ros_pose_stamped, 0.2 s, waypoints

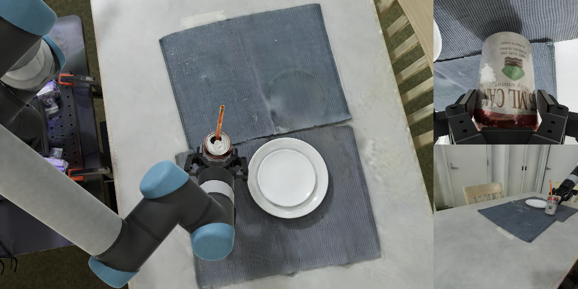R 480 -156 100, 16 69 -70, -97 22 0, 63. Camera 439 -363 1132, 4 21 -98, 98 -18 0
pose: {position: {x: 0.4804, y: -0.1556, z: 0.1004}, orientation: {x: -0.574, y: 0.723, z: 0.241, w: 0.300}}
gripper: {position: 0.0631}

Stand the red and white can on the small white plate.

pose: {position: {x: 0.5166, y: -0.1759, z: 0.1385}, orientation: {x: -0.573, y: 0.725, z: 0.237, w: 0.301}}
gripper: {position: 0.0626}
